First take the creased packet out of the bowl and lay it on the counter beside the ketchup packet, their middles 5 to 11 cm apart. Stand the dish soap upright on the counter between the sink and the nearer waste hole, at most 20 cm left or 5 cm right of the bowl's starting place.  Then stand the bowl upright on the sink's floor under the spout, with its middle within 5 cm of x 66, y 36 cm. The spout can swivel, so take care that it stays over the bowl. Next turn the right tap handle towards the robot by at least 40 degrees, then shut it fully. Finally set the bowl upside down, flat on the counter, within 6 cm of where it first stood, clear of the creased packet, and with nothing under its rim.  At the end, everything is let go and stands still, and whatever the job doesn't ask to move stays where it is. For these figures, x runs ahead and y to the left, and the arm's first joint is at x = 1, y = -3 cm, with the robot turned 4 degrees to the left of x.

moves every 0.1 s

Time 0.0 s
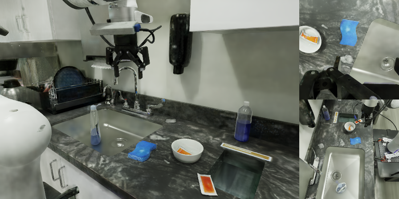C517 R479530409502600506407499537088e408460306

R511510499500492498495
R522521498500485497495
R524521498500485497500
R530527497500482496496
R533529497500478495500
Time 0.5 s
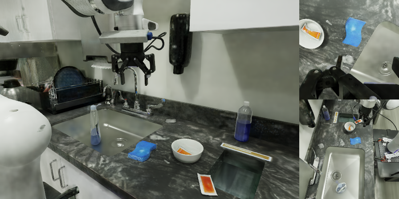C517 R485536409503600507403501522080e411459308

R527523498500481495500
R529525498499480495495
R531527499500478494495
R527522499500481495500
R529525498500480495500
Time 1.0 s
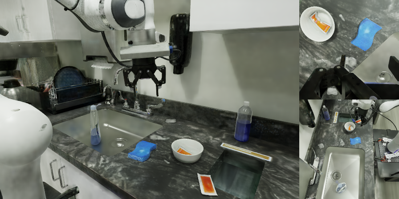C517 R495546408506599508400506499073e416457311

R532527498500478494500
R527522499500481495500
R530525498499480495491
R532527499499477494491
R528522500500481495493
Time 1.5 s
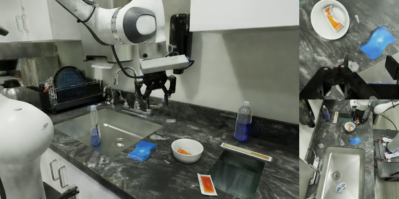C517 R505555407509599510404511475064e421456316

R530526499500480495495
R533528499500478494495
R528523499500481495495
R530525498499480495495
R532527499499477494495
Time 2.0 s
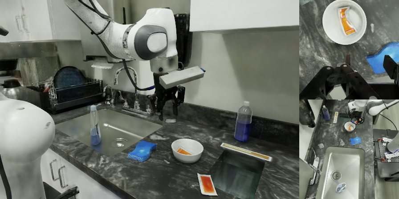C517 R514565406511599512413516453056e428455322

R528521500500481495500
R529523501500481495495
R528522502501482496495
R528520503501482496500
R523514504500487497500
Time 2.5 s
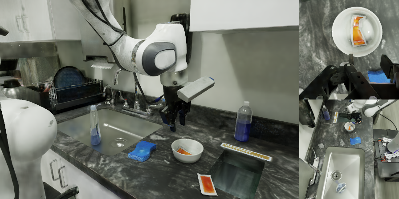C517 R523574404513598515427519435050e433455329

R522511504500489497495
R520509505501490497495
R519508505501491497500
R518507504501492498500
R516506504501493498500
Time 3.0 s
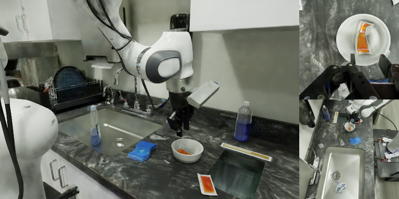C517 R527578404513598516435521427044e437455335

R516505504501493498500
R515505503501493498500
R515505503500494498500
R514503503500495498500
R512501504501496498500
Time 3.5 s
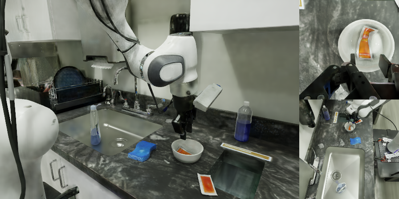C517 R530581404513598517440521423044e438456339

R509499504501498498500
R508498504
R507498504
R506497504
R505498503
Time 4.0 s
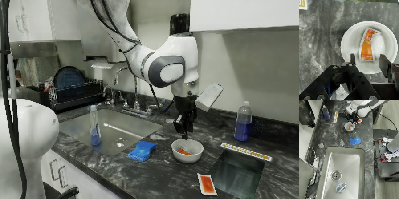C517 R531581405514598517441522422044e439456340

R504499502
R502500501
hold
hold
hold
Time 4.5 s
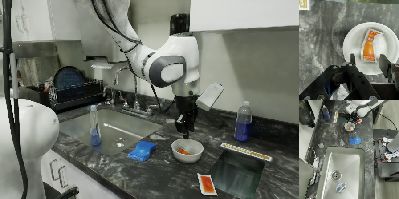C517 R532580405514597518442523422044e439456342

hold
R499512501494499505500
R499524502488498509500
R499536502485497512500
R501540503484498512500
R502537503486498510500
